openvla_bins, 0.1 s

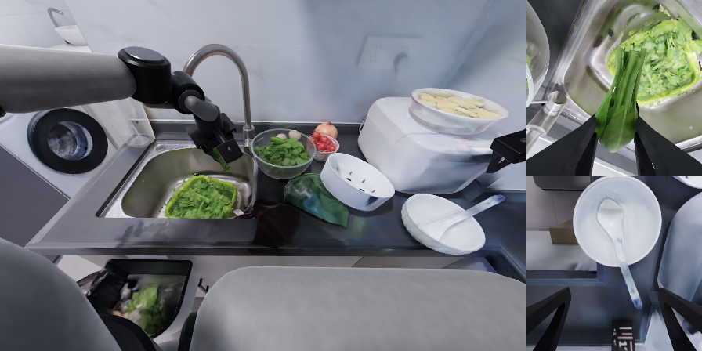R 469 19 326, 0 70 72, 0 -72 70, 89. L -124 -64 489, -3 53 85, -81 48 -32, 33. Base. Camera 436, 0 -70 -72

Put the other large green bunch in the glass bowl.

128 128 128 128 128 128 253 147 122 129 126 118 116 89 128 128 128
